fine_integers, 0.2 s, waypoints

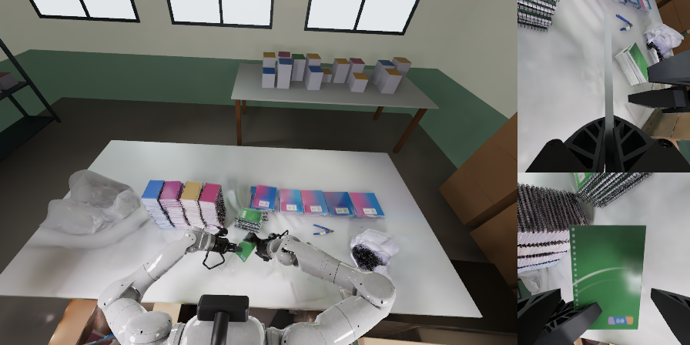R 396 -50 202, 36 61 -71, -36 -61 -71, 89. L 390 -2 183, 11 -78 -61, -36 -61 71, 6. Camera -57 -70 1206, 69 0 -72, 3 -100 3
39647,-4991,20185,-22887,6267,-2566,8852,38978,-182,18279,22209,-3482,3247,598

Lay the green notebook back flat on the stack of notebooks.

39701,-4898,20043,-22844,6293,-2552,8980,39270,-30,18207,22225,-3512,3272,0
